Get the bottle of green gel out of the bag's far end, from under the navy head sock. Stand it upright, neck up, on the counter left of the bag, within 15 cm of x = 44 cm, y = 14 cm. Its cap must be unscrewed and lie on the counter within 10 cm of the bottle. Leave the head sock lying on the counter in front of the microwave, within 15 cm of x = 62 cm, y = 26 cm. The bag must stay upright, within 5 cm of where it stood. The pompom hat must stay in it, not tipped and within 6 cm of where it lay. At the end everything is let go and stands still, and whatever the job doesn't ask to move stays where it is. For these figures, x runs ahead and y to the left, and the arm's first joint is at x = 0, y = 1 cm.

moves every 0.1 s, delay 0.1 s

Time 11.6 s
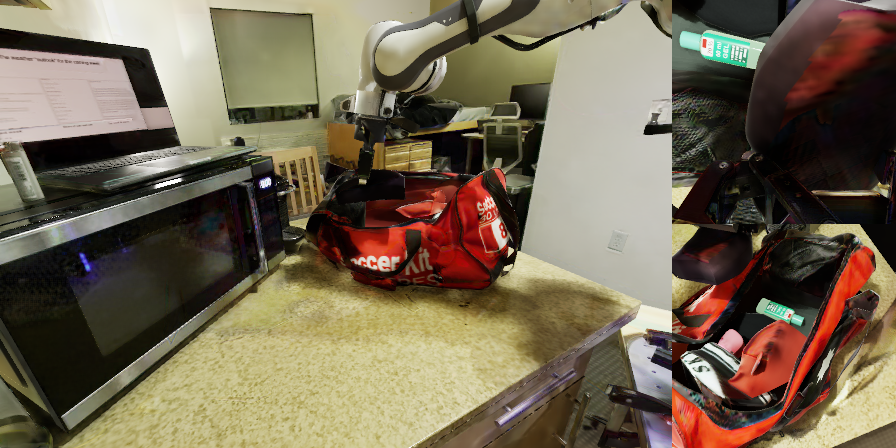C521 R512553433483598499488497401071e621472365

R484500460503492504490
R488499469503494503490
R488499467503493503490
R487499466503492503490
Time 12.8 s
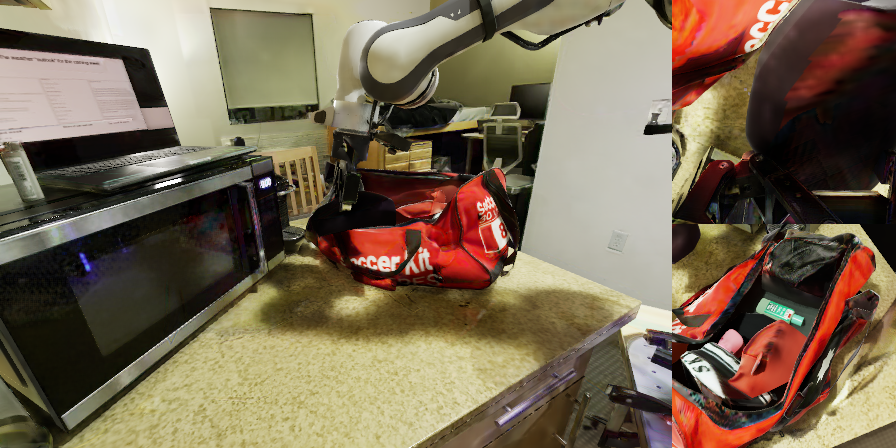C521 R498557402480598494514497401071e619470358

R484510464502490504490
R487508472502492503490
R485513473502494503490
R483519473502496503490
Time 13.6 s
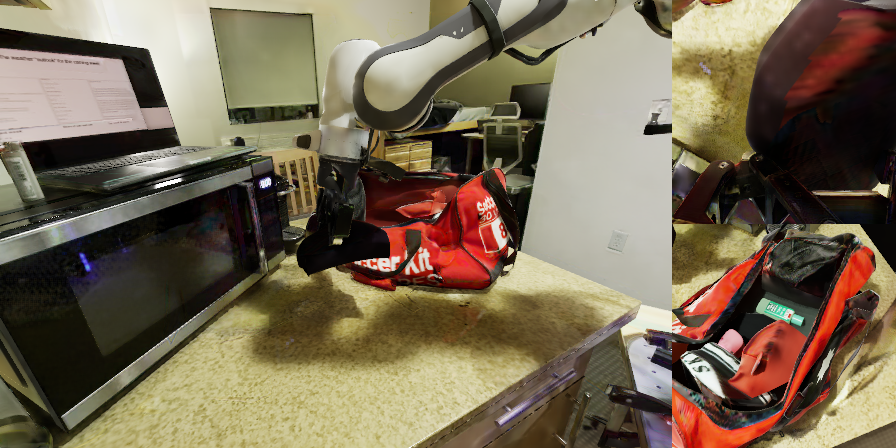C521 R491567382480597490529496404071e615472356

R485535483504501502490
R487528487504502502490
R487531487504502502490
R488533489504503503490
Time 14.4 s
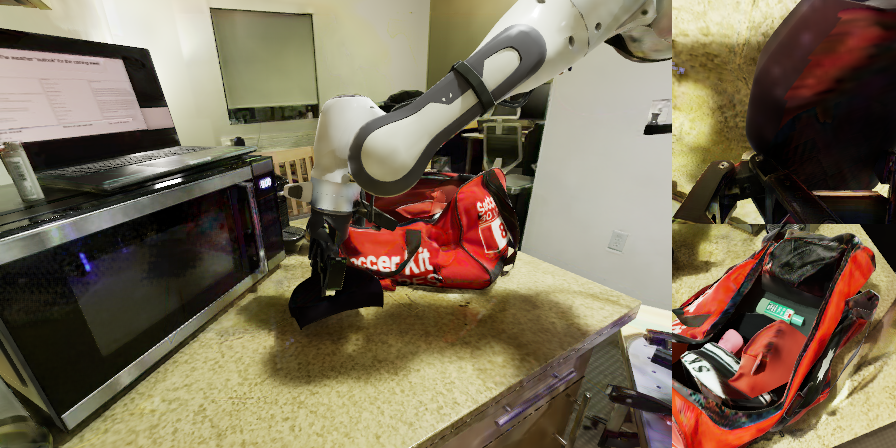C521 R487586372480597489530496405070e608477357

R491520497504502503490
R492517497504503502490
R493514498504503502490
R493511499504502502490
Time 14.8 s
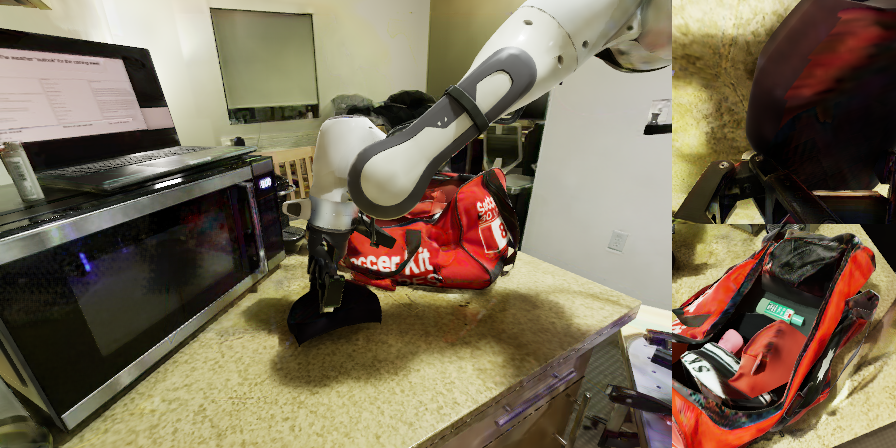C521 R486593370480597489530496405070e605480358

R493509499504502503490
R493508500504502503490
R493508500504502502490
R494509500504502502490
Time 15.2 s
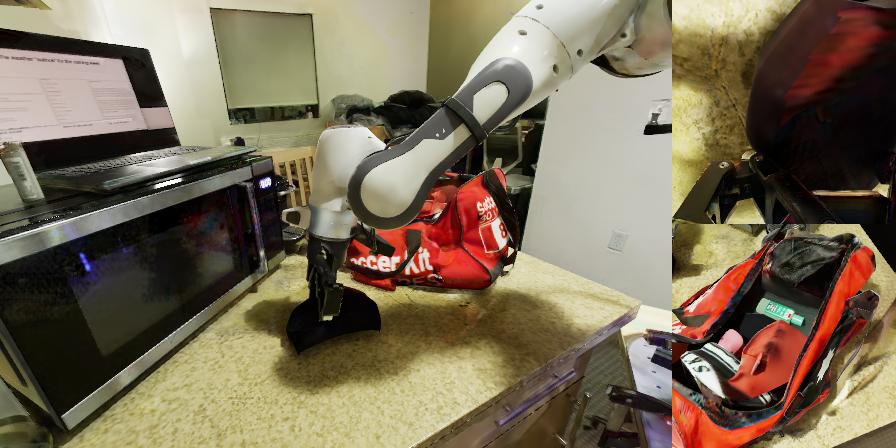C521 R485597369480597489530496405070e603482358

R493506500504502502490
R493503501504502503490
R494501502504502502490
R494502502504502502490
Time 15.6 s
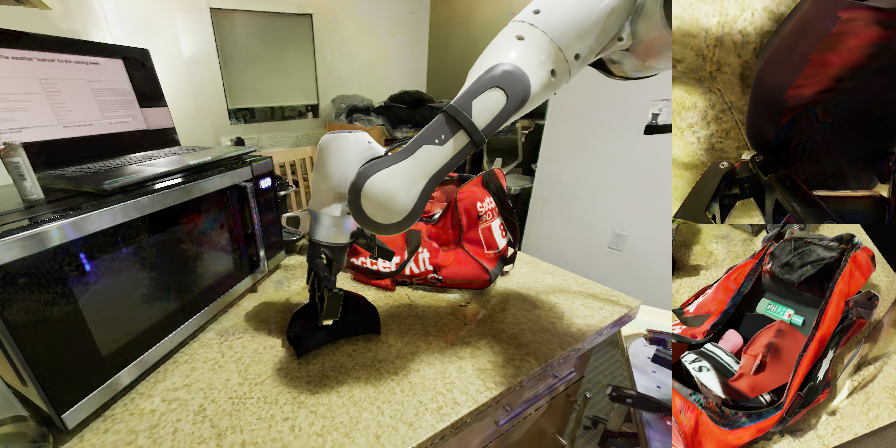C521 R485598369480597489531496405070e603483358

R494502502504502502490
R494502502504502502490
R496501501503502502490
R498501501
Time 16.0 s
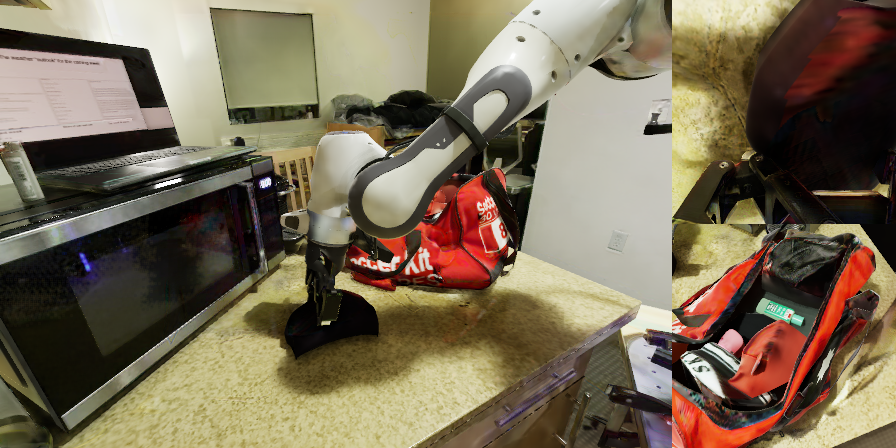C521 R484598369479597491530498405070e602483357

hold
hold
hold
hold
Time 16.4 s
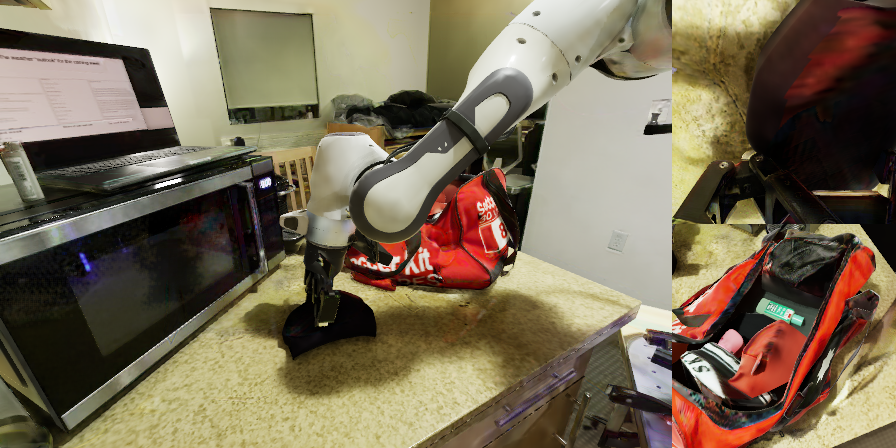C521 R483598369477597493529500404070e602483357

hold
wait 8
R502500500500500500517
R501500500500500500517
R501500500500500500517
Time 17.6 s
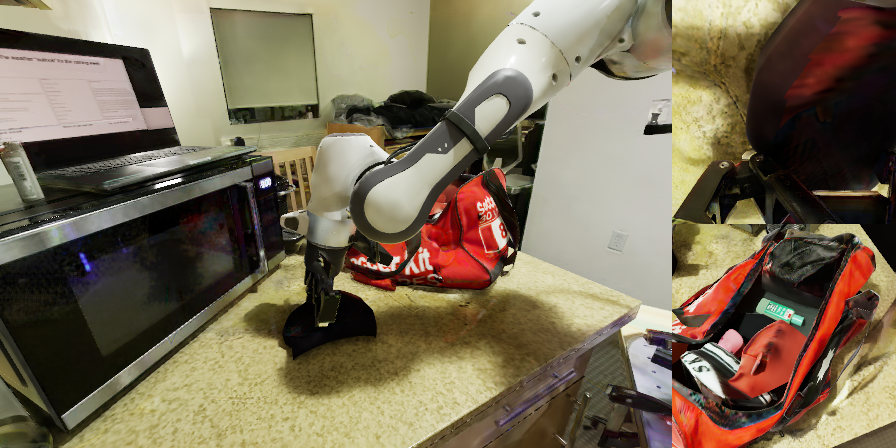C521 R483599369477597493528500404073e602483357

R500499500500500500512
R498496499
R496495499
R497495499
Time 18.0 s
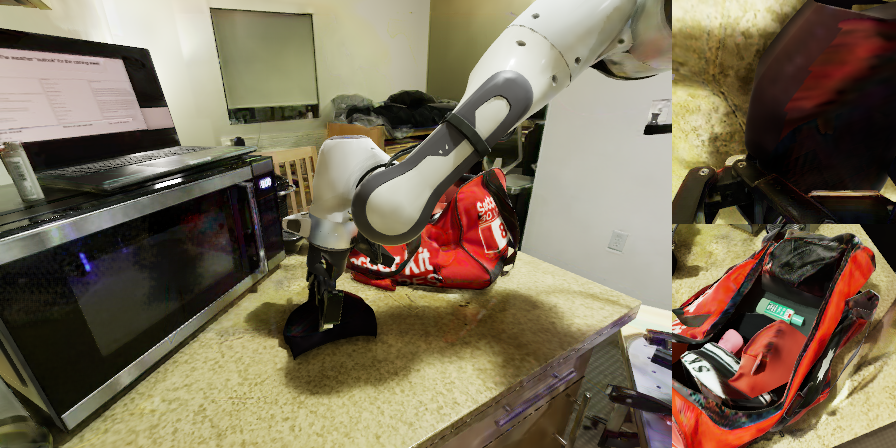C521 R484600369478597493528500404087e602483357

R497496499
R497497498
R498499498
R498500498
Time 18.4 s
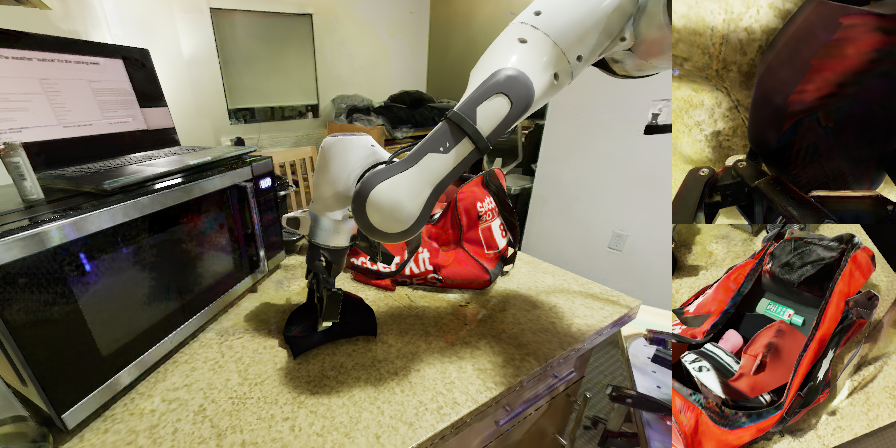C521 R484598370477597493528500404087e602482357

hold
R499478499
R499456500
R502437504
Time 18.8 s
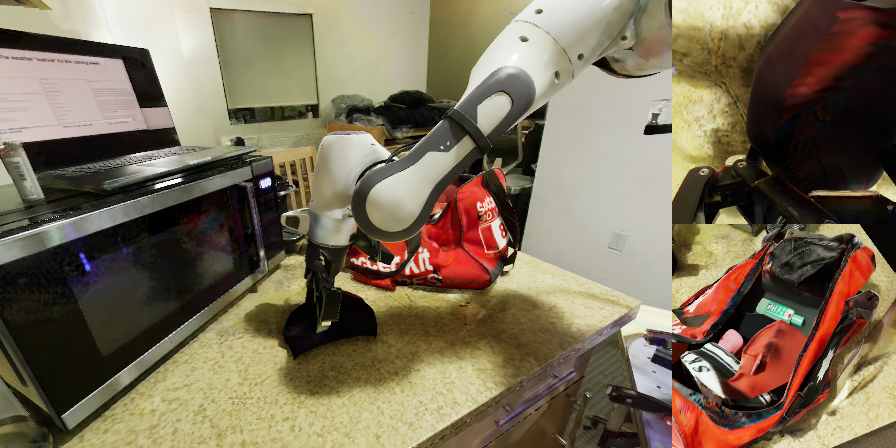C521 R483596369477597494529501404087e603481356

R508426508
R518433522499495498500
R525444535500489497500
R528463541500485497500
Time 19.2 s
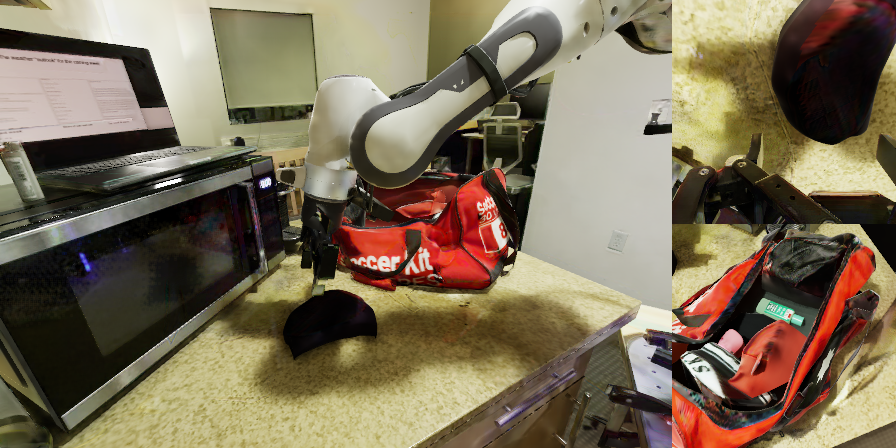C521 R484576373476597496531504405087e610475354

R527477542500485498500
R525486538499485498500
R523489535499485498500
R522489533499485498500
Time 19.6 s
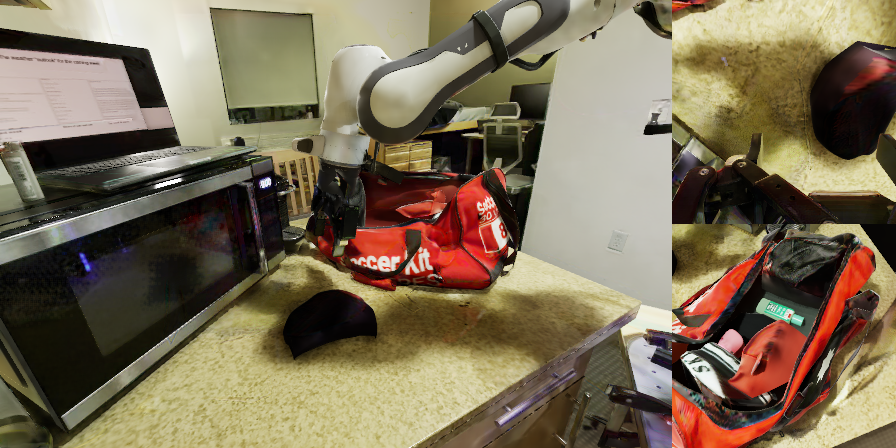C521 R492568388479598497543507410087e616471356

R521486533499485499500
R521486534499485499500
R522486535499485499500
R522487535499485499500
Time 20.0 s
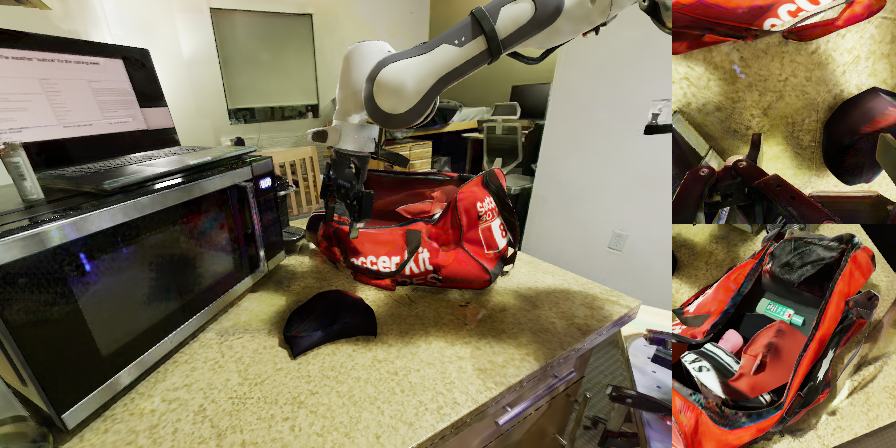C521 R498565399480598498554509416087e618471358

R521488535499485500500
R521489535499485500500
R520491535498485500500
R520493535498485500500
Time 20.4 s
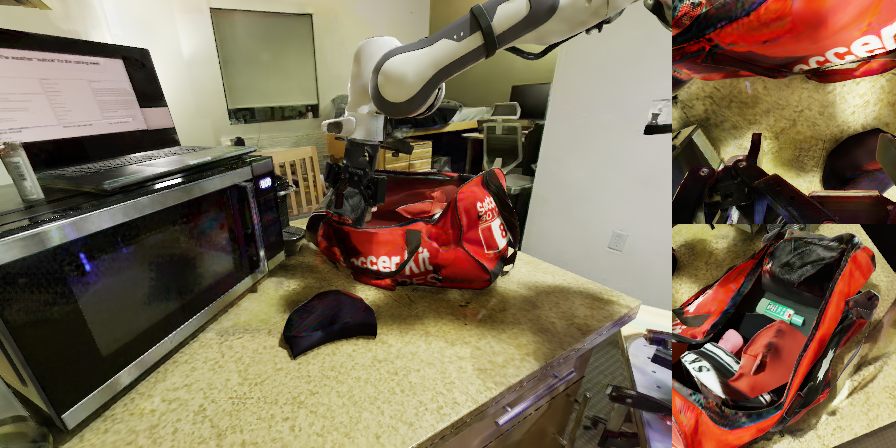C521 R506562414482598499566511426087e621470361

R520494536498485500500
R518496536498486500500
R517499537498486500500
R516503539499485500500
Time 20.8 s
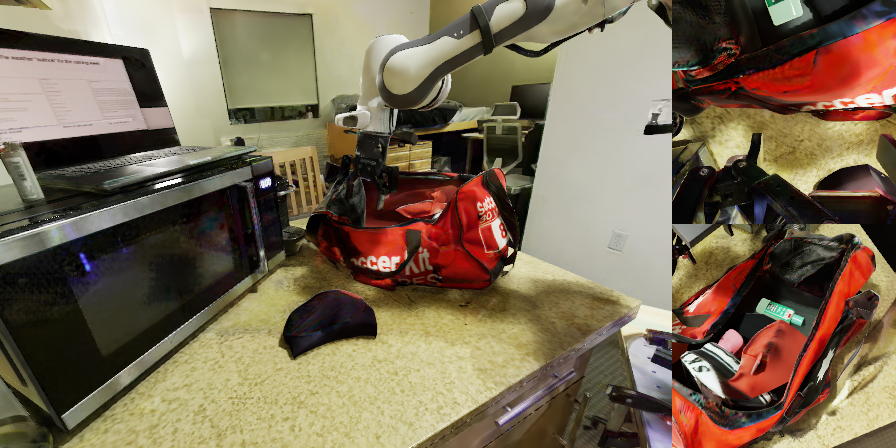C521 R513560426483599499575512435087e624470364

R515506540499485500500
R515509542499485500500
R515510543499485500500
R514510542499486500500
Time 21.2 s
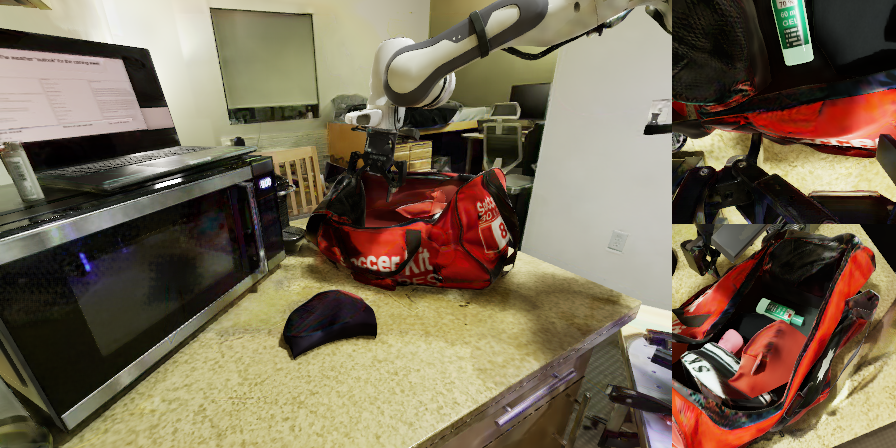C521 R520560438484599499583513446087e625472368

R509509532499489500500
R507508527499490500500
R505507523499491500500
R505506521499491499500
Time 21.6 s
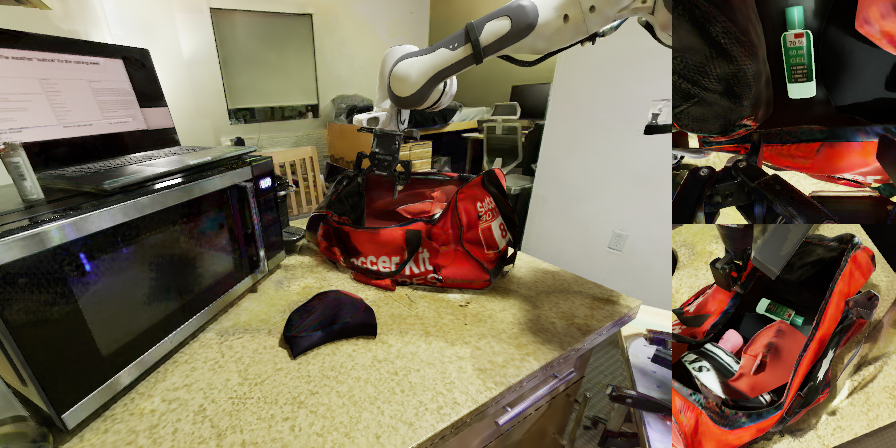C521 R525562447484599499588514455087e626474372

R505506520499492499500
R504506518499493500500
R503506516499494500500
R503506515499495500500
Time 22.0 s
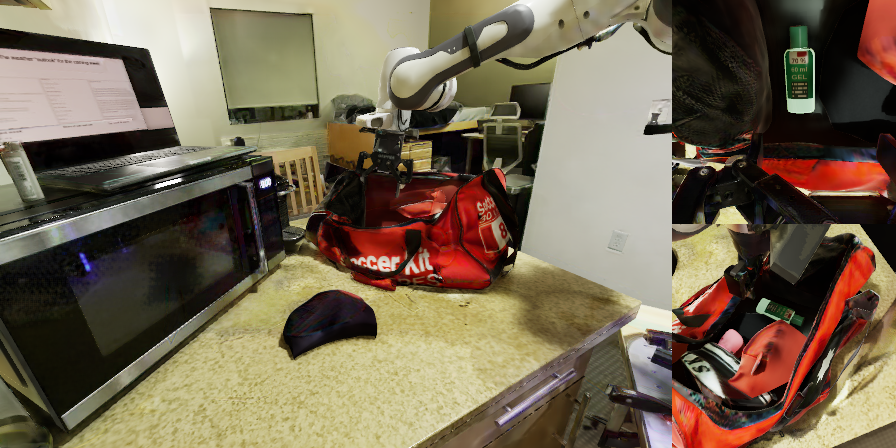C521 R526563451484599499590514460087e626475374

R502505514499495500500
R502505513498495500500
R502505513498495500500
R501505510498496499500
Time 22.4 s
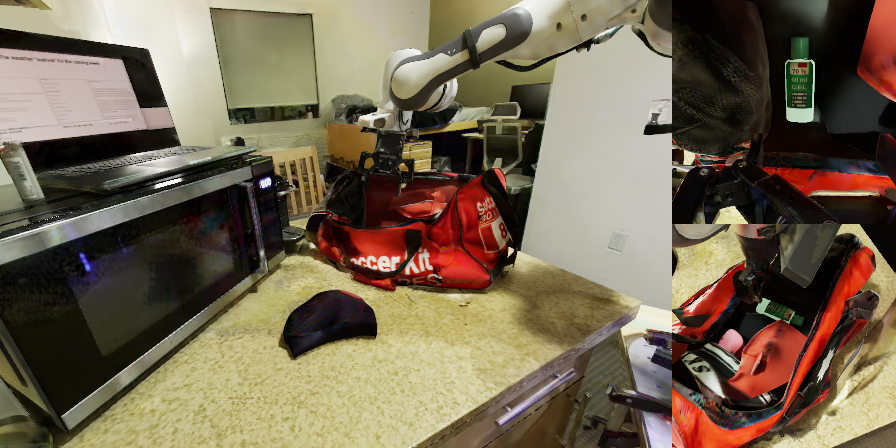C521 R528563454484599500592515463087e626476376

R500505508498497500500
R499505506498498500500
R499505505498498500500
R498504504
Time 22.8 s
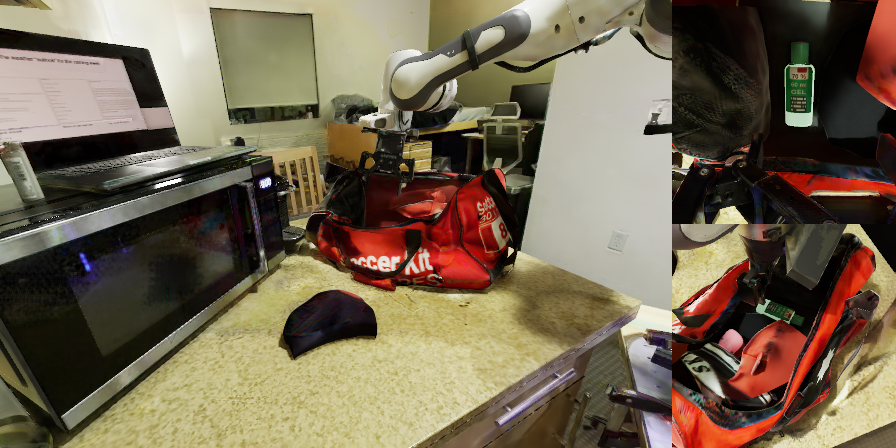C521 R529563456484599500592514464087e626477376

R498504504
R499504504
R499503503
R499502502
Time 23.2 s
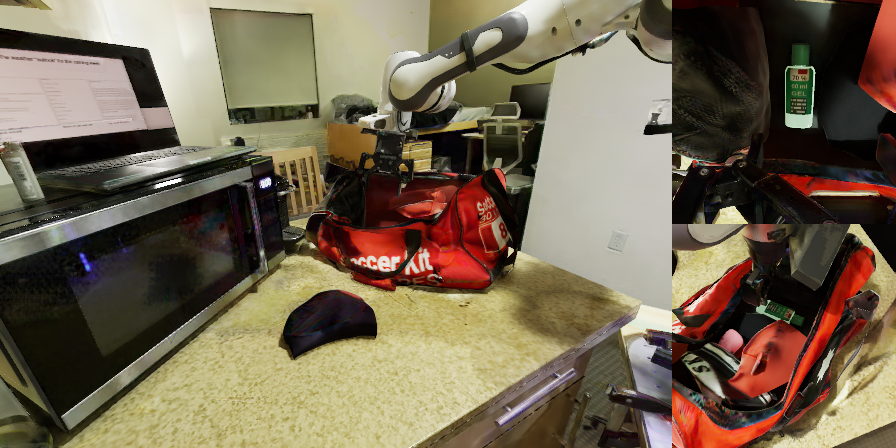C521 R528564457485599499593514465087e626478377

hold
R499499499
R499498498
R499498497
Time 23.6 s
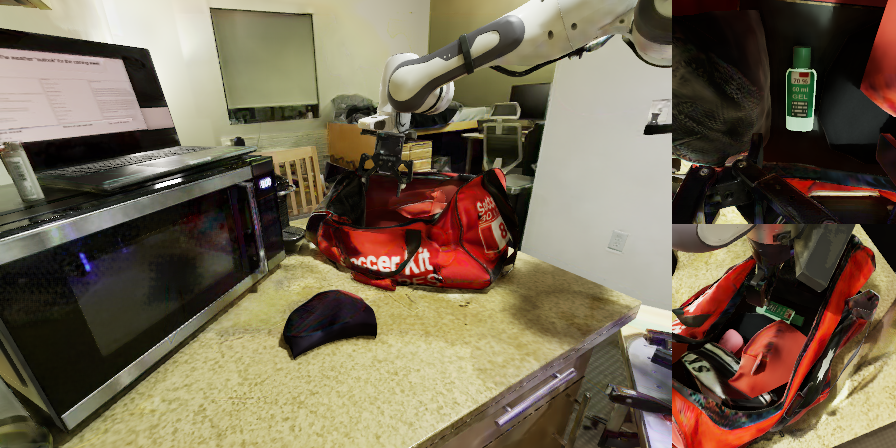C521 R528565458485599498593514465087e625479378

R499499497
R500499497
R500500497
R500500497
R500500497
R500500497
R500500498
hold
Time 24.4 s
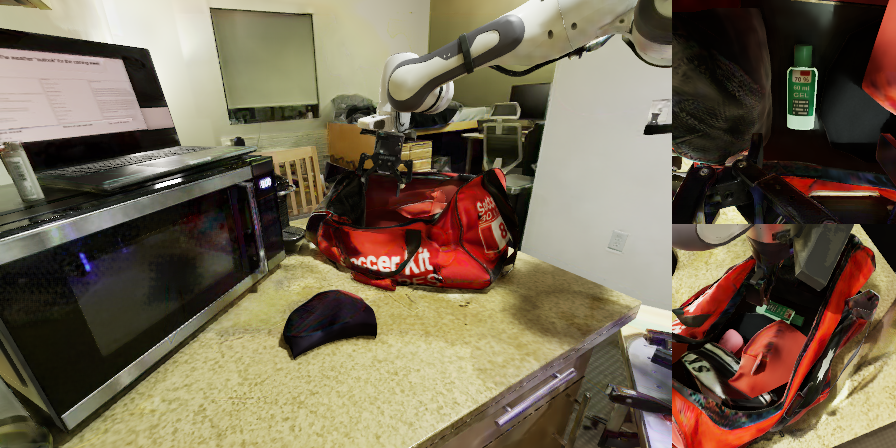C521 R528564457484599498593514465087e625479378

hold
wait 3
R497514499499500498462
R492528498499500496462
R490531499499500496465
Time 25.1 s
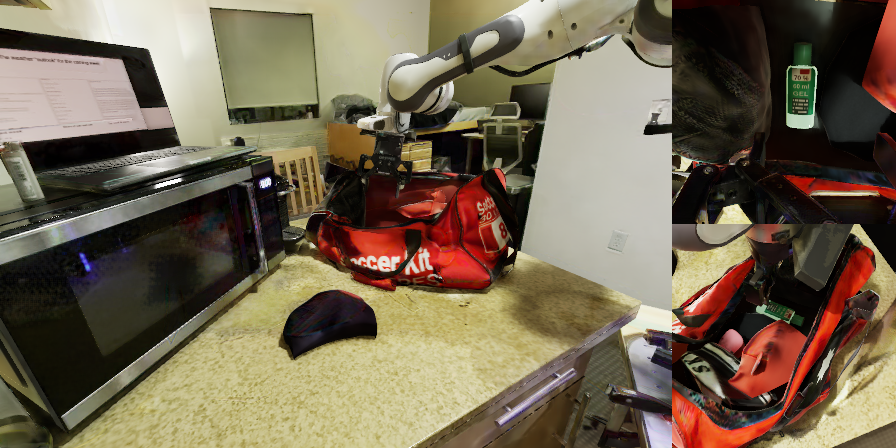C521 R528565456485599497593513466079e625479379

R486540502499500494476
R484544506500501493485
R485538510501501494495
R486540512501501495500
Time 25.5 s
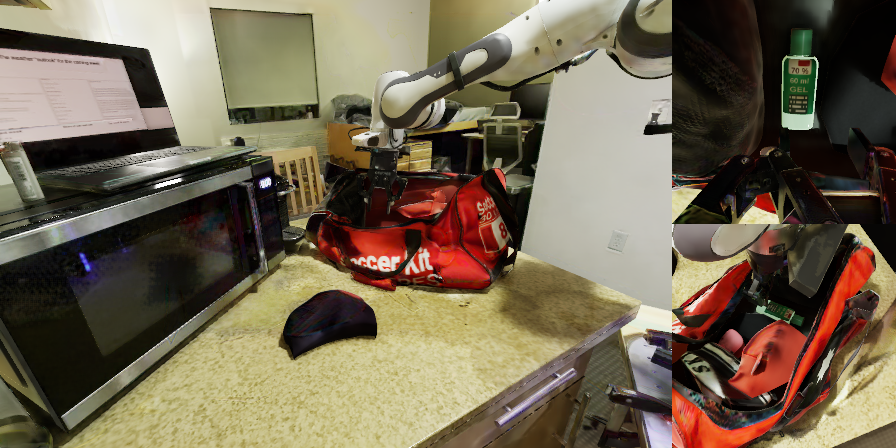C521 R525576453489599493594508466050e621483381

R489539513502501497500
R492537514502501497500
R493527514503502498500
R492523515504502499500
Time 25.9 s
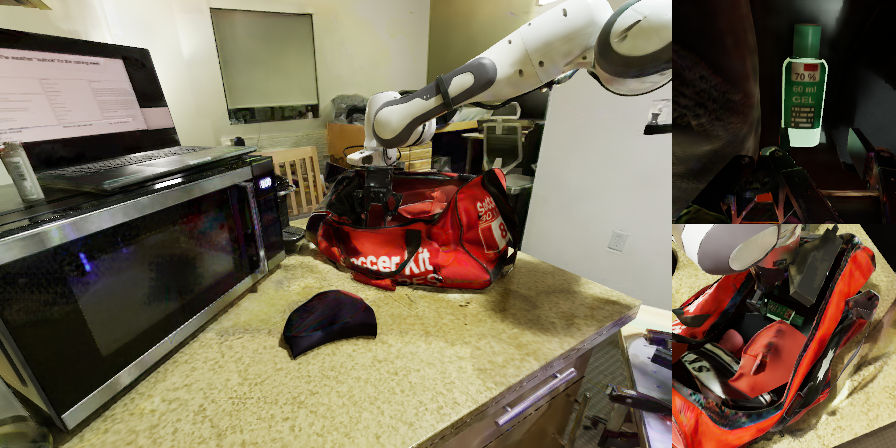C521 R524587452493599491594504467049e618489384

R492520515504502500500
R492519514504501500500
R493519514504501500500
R494518513504501500500
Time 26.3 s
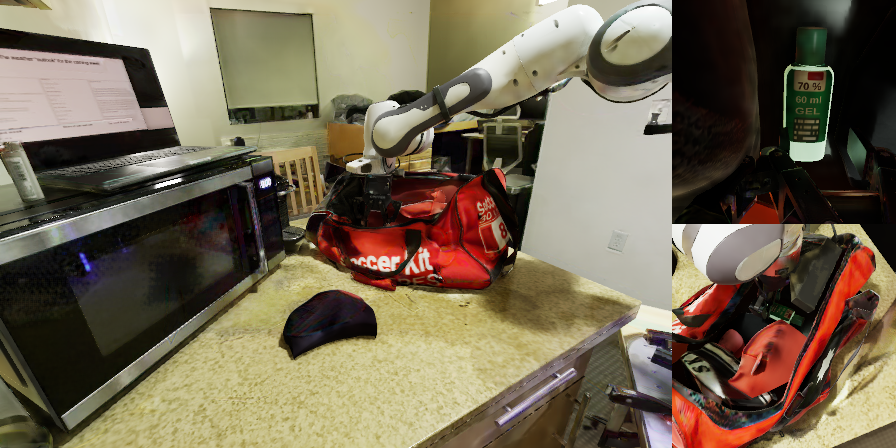C521 R523591453492599491594504466049e616491385

R495518513504501499500
R496518512504501499500
R497518512504501499500
R497518512504501499500
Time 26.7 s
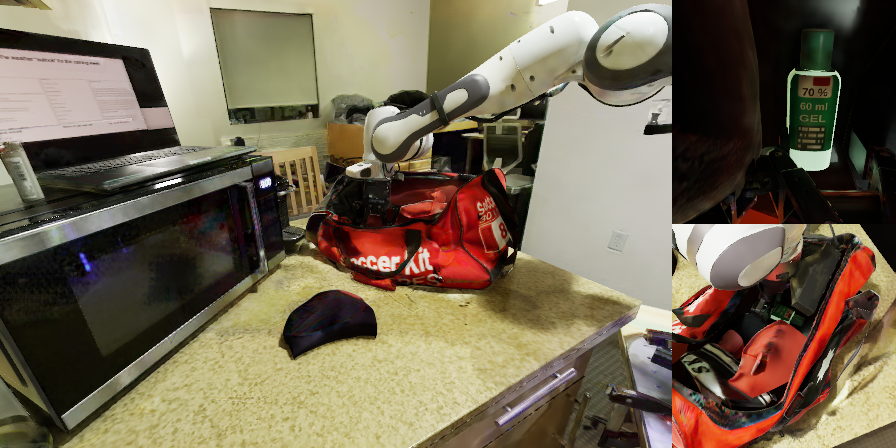C521 R523594453492599491594505466049e616493386

R498515512504501499500
R498512511504501499500
R498510511504501498500
R498509511504501498500
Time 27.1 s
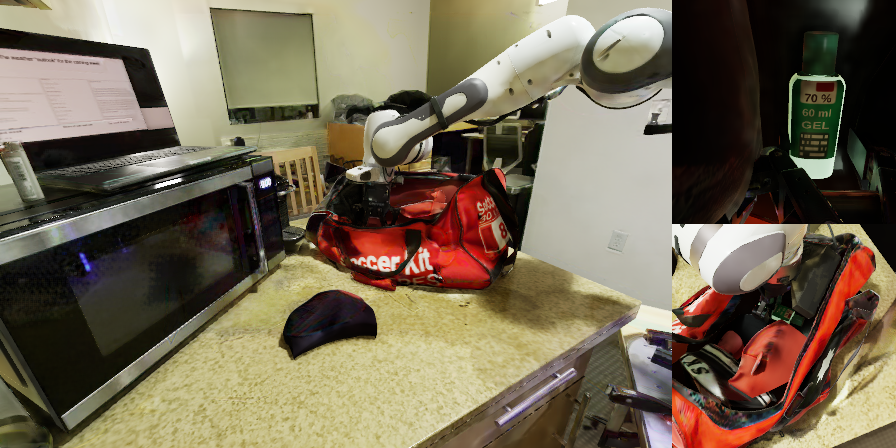C521 R522596453491599491594505466049e616494386

R498508511504501498500
R498508510504501499500
R497507509503501499500
R497506507
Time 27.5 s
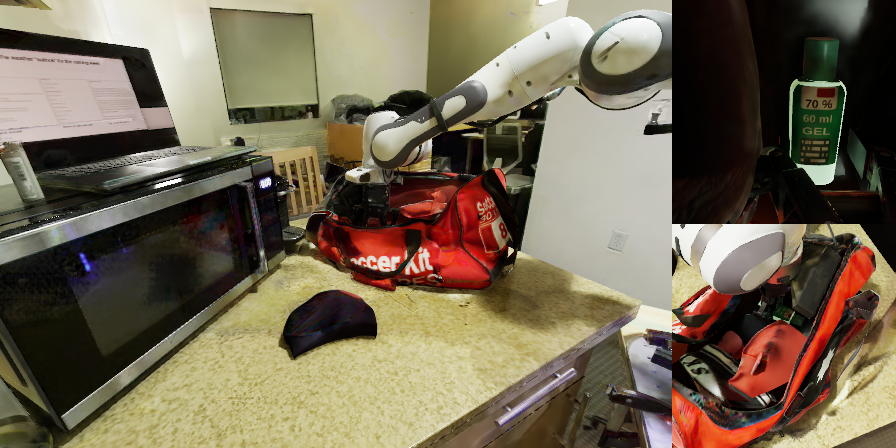C521 R522597454493599493594505466049e615494386

R498502505
R497499503
R497497501
R498497500
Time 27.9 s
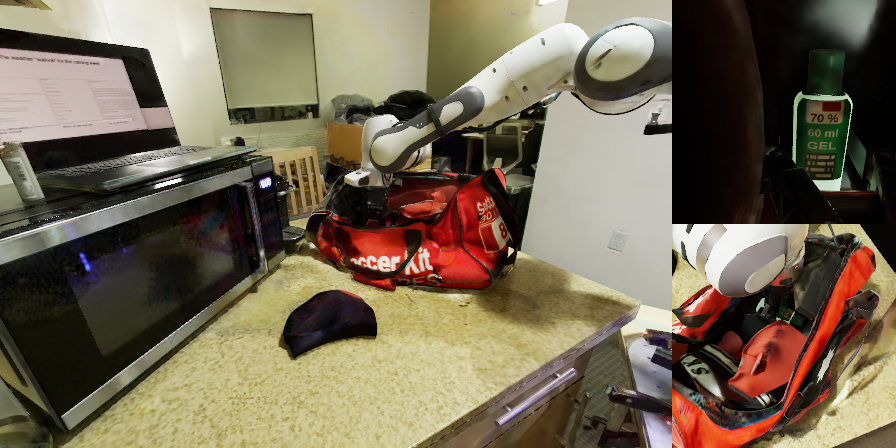C521 R522599456493600494594504465049e614496387

R499498499
R501499498
R501500498
R502500498
R502500498
R502500498
R502500498
R502500498
R502500498
R502500498
R502500498
R502500498
R501499498
R501499499
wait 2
R501498499500500500460
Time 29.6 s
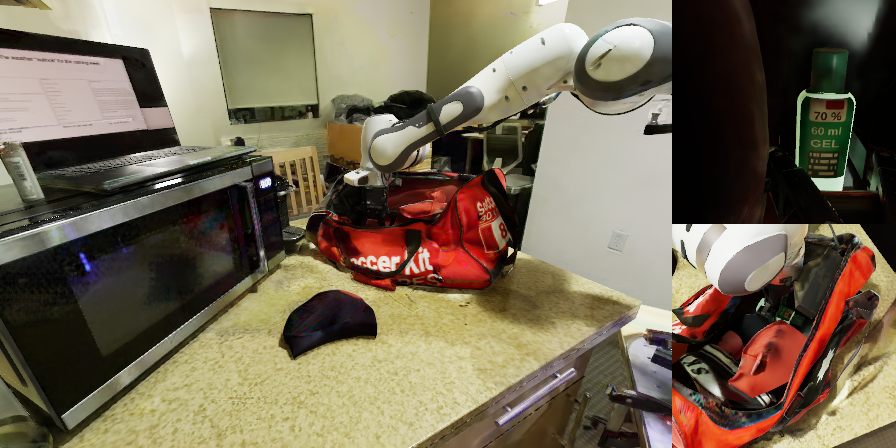C521 R522599456493600495594505465049e614496387

R501499499500500500460
R501499499500500500460
R501499499500500500460
R501499499500500500460
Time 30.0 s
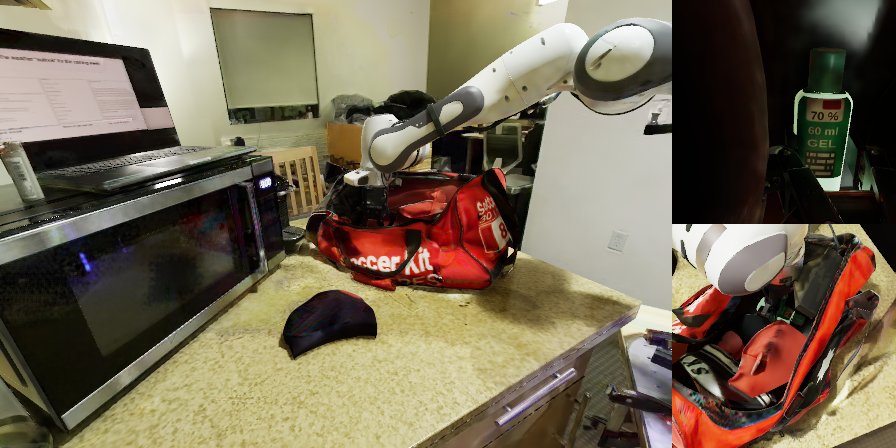C521 R522599456493600495594505465039e614496387

R501499499500500500460
hold
hold
hold
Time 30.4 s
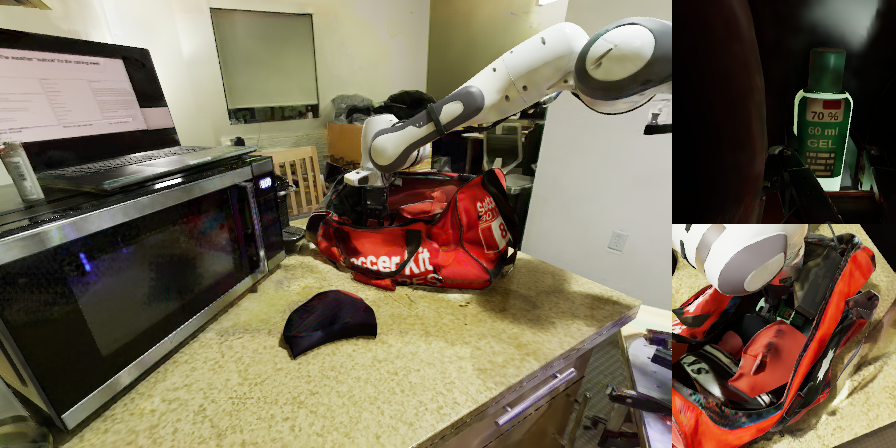C521 R522599456493600495594504465039e614496387

hold
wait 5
R501477500
R503454499
R505434498
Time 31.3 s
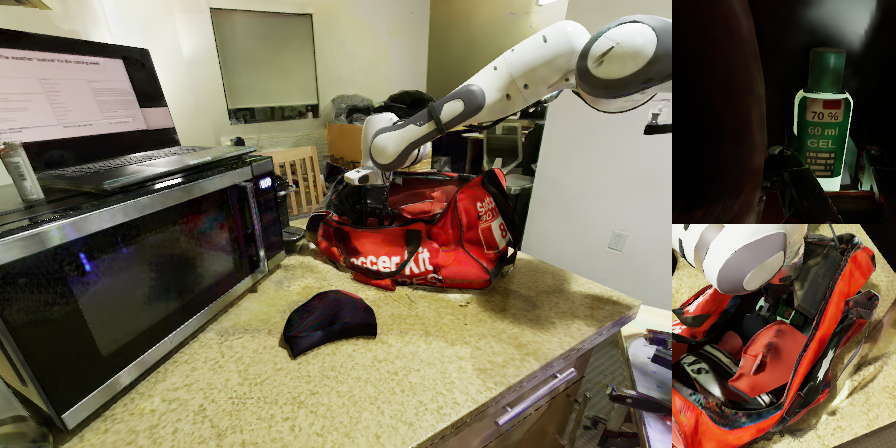C521 R522597456493600495594505465039e615494386

R508423496
R508420492
R507423489
R507434477502499500490
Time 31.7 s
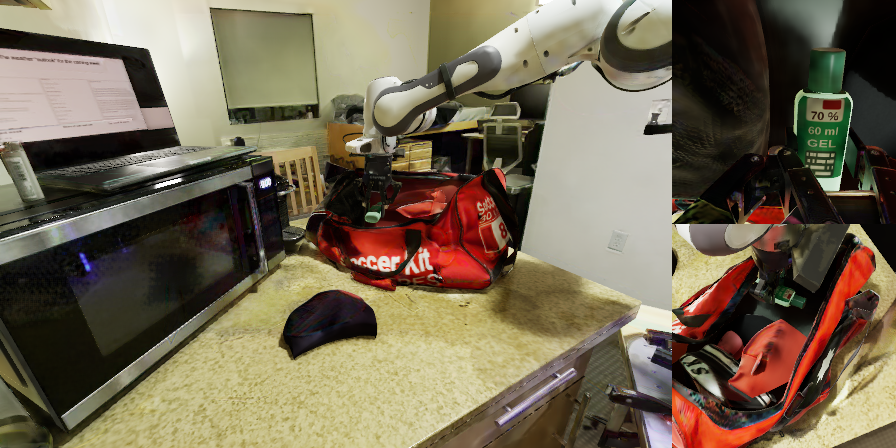C521 R524574456493600497594505466039e619486381

R507444467505498499490
R509463456509498498490
R512479449512498496490
R513489450515498496490
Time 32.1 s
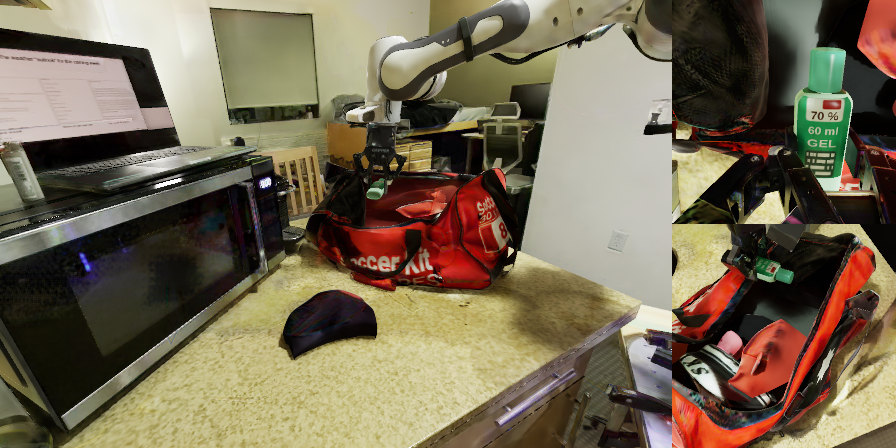C521 R524558449493600500594507467039e623477374

R514496451517497496490
R514498453517497497490
R514498454517497498490
R511497469513498499490
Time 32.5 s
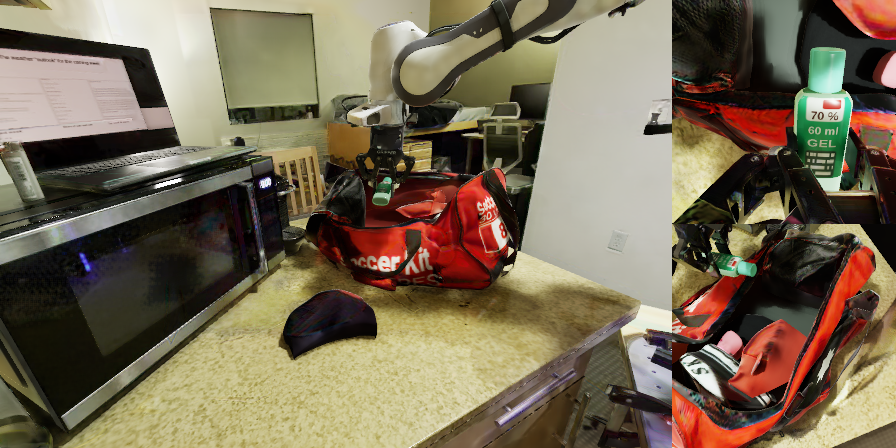C521 R527556431497599516595507471039e628466359

R510496470513498499490
R508494469513498499490
R507494463515498499490
R503494471512498500490
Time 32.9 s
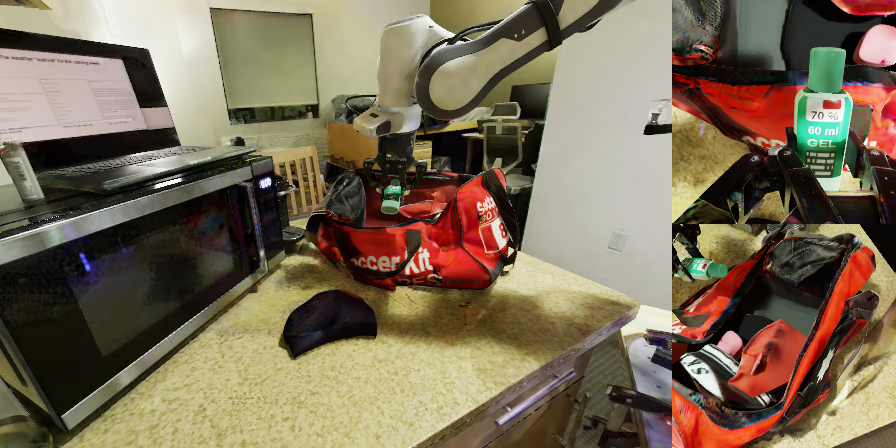C521 R530556420500596527596508473039e633461350

R503493468512497500490
R503492467513497500490
R503492463515497500490
R501492472512497501490
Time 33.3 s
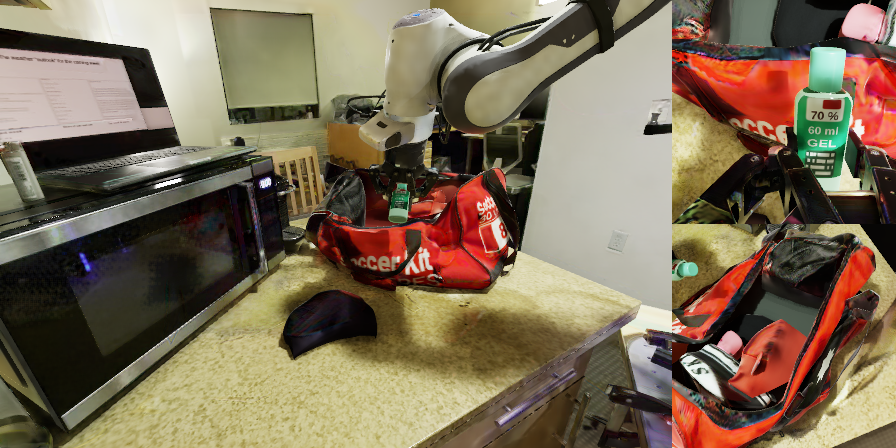C521 R532556410501593536597508476039e636459343

R502492469513497501490
R503492469515497500490
R503493463516496500490
R505494457519496499490
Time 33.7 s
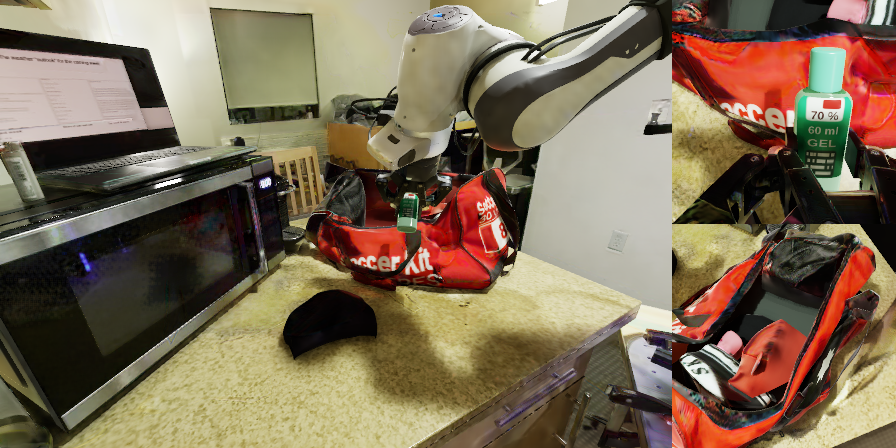C521 R534557398502587549597509480039e640457335

R508493456520496498490
R508491465518497498490
R508491468520496498490
R508491470522496498490
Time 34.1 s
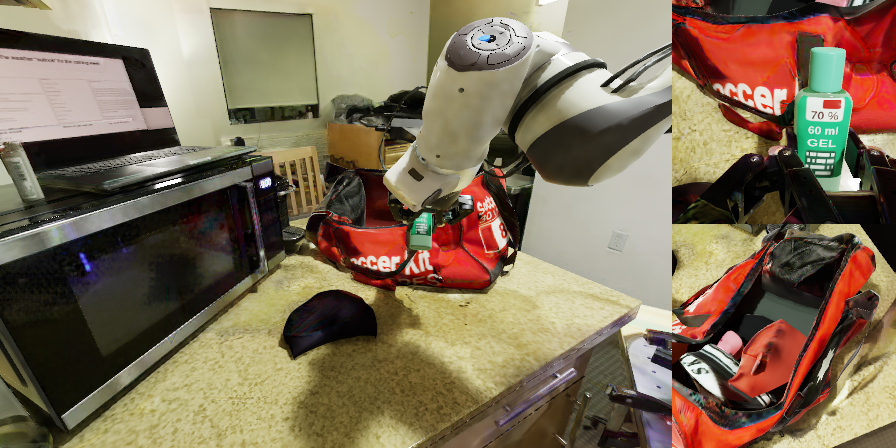C521 R537559386503578562598509485039e643456329

R509493469525495498490
R509495467526495498490
R508496469526495498490
R506499470525495498490
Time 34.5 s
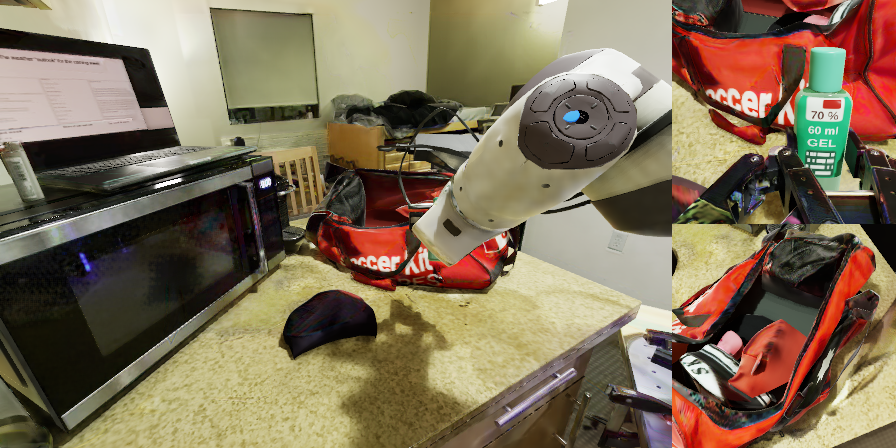C521 R544559375503558581599507492039e643457325

R504503472524495498490
R502507473524495498490
R499511475524495497490
R497515475523495497490
